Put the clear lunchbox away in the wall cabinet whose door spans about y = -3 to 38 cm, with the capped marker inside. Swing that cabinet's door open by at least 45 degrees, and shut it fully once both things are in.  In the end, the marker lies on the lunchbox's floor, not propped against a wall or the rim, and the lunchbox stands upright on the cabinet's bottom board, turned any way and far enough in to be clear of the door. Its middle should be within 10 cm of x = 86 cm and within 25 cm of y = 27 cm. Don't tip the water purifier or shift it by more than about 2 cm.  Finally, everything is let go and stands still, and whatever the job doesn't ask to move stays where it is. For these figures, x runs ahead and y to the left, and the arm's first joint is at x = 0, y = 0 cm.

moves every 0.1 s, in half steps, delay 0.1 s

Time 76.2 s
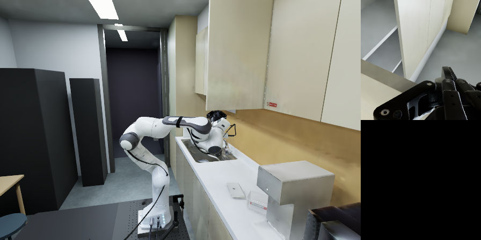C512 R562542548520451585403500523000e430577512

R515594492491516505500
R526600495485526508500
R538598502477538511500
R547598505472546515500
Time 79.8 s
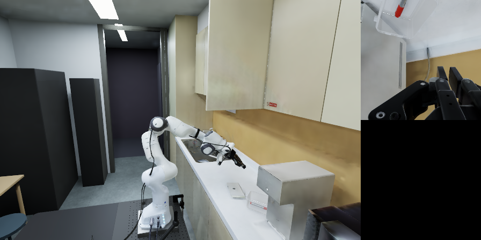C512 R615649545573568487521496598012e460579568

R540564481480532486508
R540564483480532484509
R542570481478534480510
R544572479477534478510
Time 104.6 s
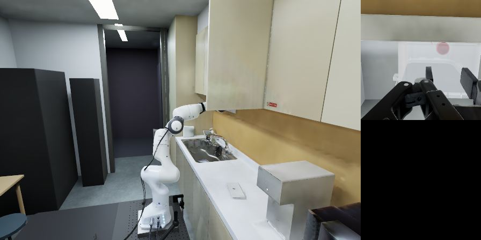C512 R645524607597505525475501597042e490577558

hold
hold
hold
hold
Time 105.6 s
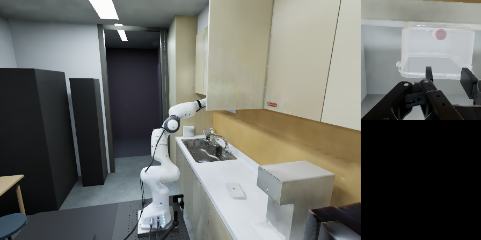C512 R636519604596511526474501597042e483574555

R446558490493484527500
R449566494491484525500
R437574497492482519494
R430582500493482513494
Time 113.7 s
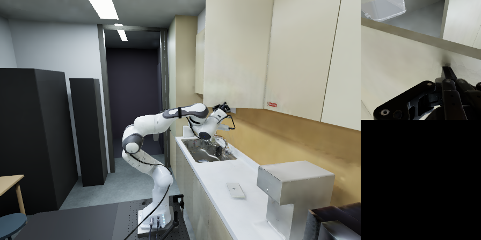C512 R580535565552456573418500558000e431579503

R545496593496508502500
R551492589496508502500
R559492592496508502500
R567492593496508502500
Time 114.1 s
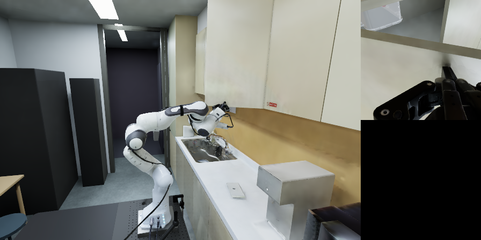C512 R582535577555458573420500560000e434576507

R567492587496508502500
R574492586496508502500
R582492585496508502500
R581490577498508502500
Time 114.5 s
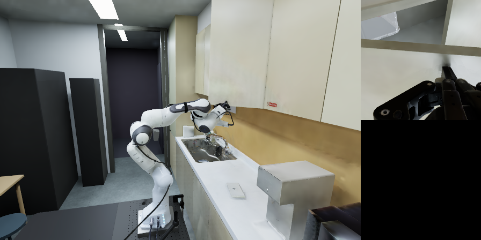C512 R588536588557461572422501562000e441572512

R589490576498508504500
R595490575498508504500
R595490569498508504500
R602492567498508504500
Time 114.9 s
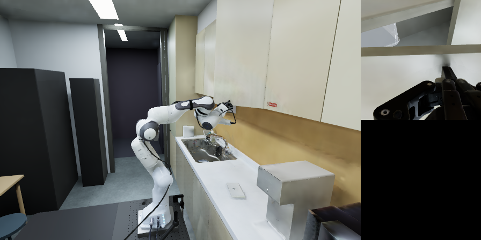C512 R597536598560464572423501564000e449569518

R608492566498510504500
R597492555498508502500
R601492551498510504500
R600492545500508504500
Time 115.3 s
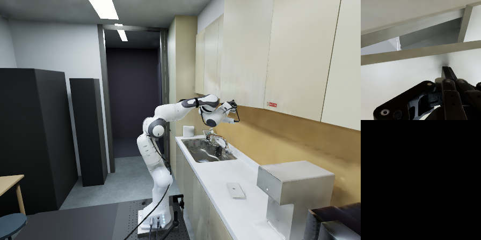C512 R607536606562467571425501566000e460567523

R589492538500508502500
R582492533500506502500
R576492529500506502500
R569494526500506502500
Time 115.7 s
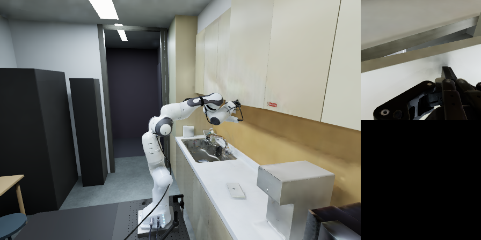C512 R616535610565469570427501568000e469567528

R561494523
R551496520
R546496519
R542498517
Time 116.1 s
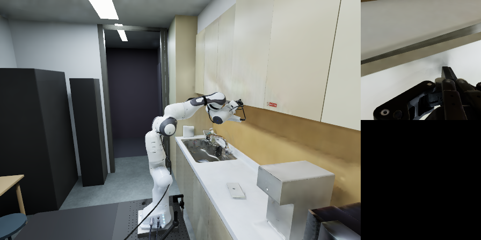C512 R622535612566469569428500569000e474567530

R542498515
R542500515
R540500515
R534500514
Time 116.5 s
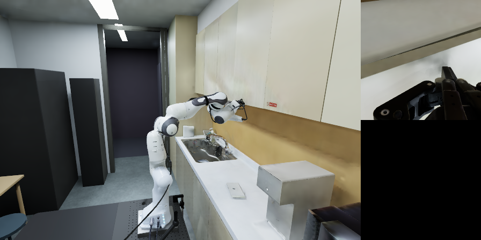C512 R625535613566469568428501570000e477568532

R530500513
R523500511
R521500510
R519502510
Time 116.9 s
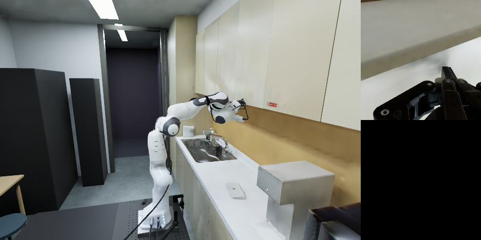C512 R626535613566469568429501570000e479568532

R517502510
R517502510
R513502509
R513502507
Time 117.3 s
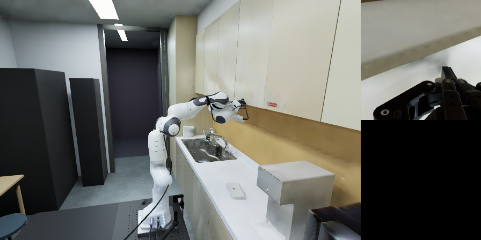C512 R627534614566469568429501570000e479568533

R487508493
R459512481
R440516473
R419520463500500502514
R402518457502500500511
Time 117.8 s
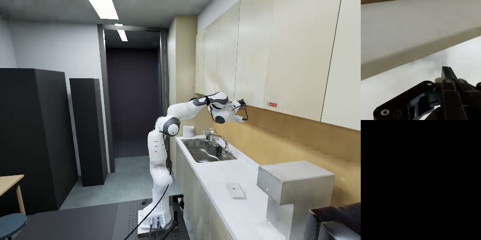C512 R626535613567470568429501570002e478568532

R402518457502500500527
R406522457502500498518
R415524460502500498536
R421526463502498498527
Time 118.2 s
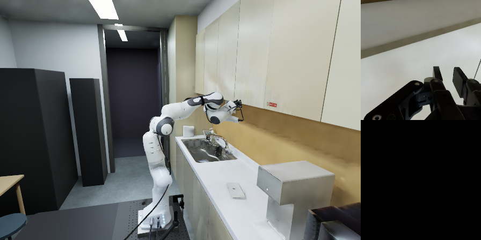C512 R617536609568471568429500571027e468567529

R428524466502498496537
R434520469502498496528
R440516471504498496519
R451512476504498496510
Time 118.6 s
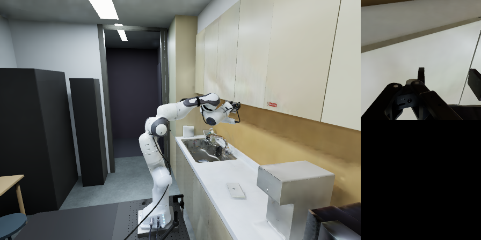C512 R611539605568472567430499571064e462567526

R455512479503498494519
R457510479503496494519
R455510479503496494515
R455510477503496494506
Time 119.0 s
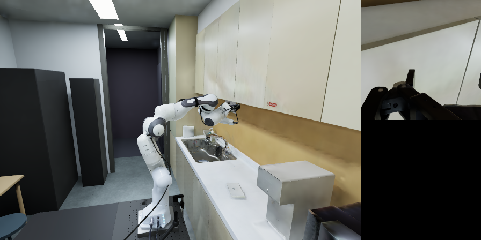C512 R608540604568472567430500571085e458567525

R455508477503498494500
R459506481505498493500
R466504482505498493500
R470504485505496493500
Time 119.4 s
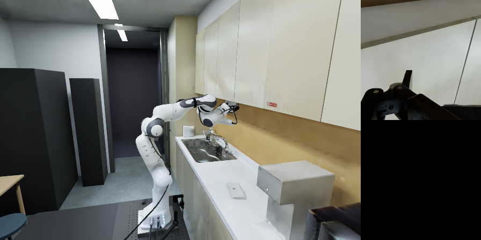C512 R606540603568472567430500571088e456567524

R474504487503496494500
R474504487503496494500
R474504487504498496500
R478504486
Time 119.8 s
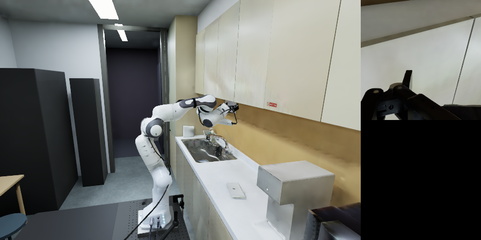C512 R604540603568471568429500571088e455568523

R483506490
R489506493
R498506498
R502504502
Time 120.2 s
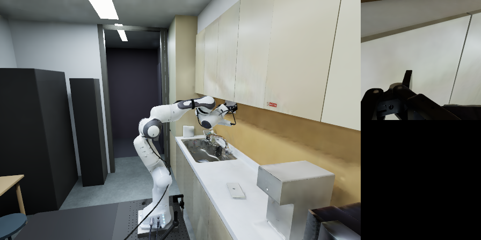C512 R602541601567469568429500570088e452568522

R504502504
R506498503
R506498503
R506498503
R506498503
R506498503
R506498503
R504498504
R504496504
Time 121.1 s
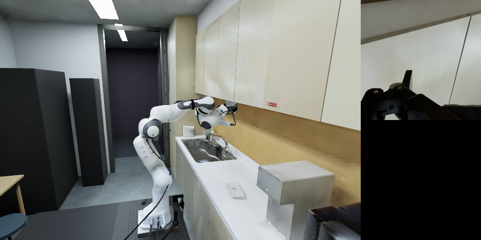C512 R602541601567469568429500570088e452568522

R502496504
R502498502
hold
hold
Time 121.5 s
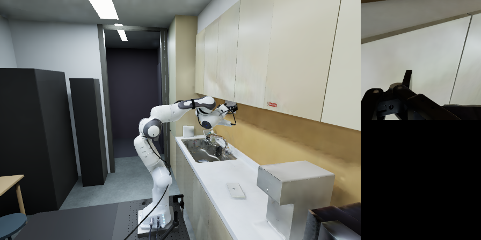C512 R602541601567469568429500570088e452568522

hold
hold
hold
hold
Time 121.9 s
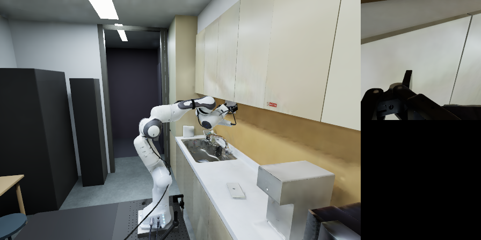C512 R602541601567469568429500570088e452568522

done
